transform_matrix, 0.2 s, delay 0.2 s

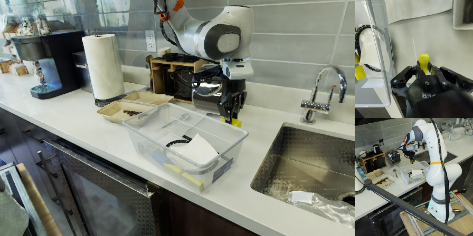R 655 -92 68, 1 1 -100, 100 0 1, 30. Camera 81 -439 419, 61 65 -45, 71 -70 -6
matrix: 0.004 1.000 0.009 0.655 1.000 -0.004 0.007 -0.092 0.007 0.009 -1.000 0.068; gripper: 0.030

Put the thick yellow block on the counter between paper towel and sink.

matrix: 0.046 0.999 0.012 0.665 0.999 -0.046 -0.006 -0.093 -0.006 0.013 -1.000 0.042; gripper: 0.000
